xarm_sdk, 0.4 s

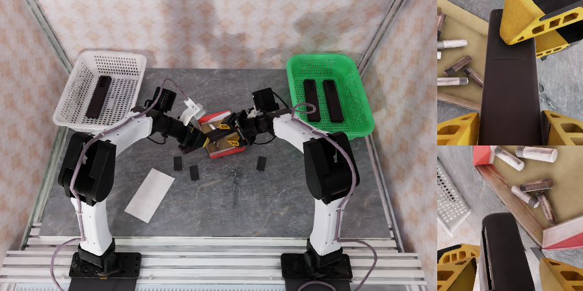R 405 -42 94, 15 75 -64, -50 -50 -71, 45. L 377 28 106, 5 -77 -63, -72 -47 51, 47. Camera -140 -20 981, 49 0 -87, 1 -100 0
right.set_servo_cartesian([404.6, -42.3, 94.3, -132.1, 17.5, -26.6])
right.set_gripper_position(395)
left.set_servo_cartesian([377.4, 28.3, 106.0, 141.2, -35.7, -32.2])
left.set_gripper_position(410)

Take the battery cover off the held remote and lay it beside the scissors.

right.set_servo_cartesian([394.2, -62.3, 66.5, -138.6, 19.7, -30.8])
right.set_gripper_position(388)
left.set_servo_cartesian([377.6, 27.1, 109.8, 141.0, -36.4, -32.4])
left.set_gripper_position(8)
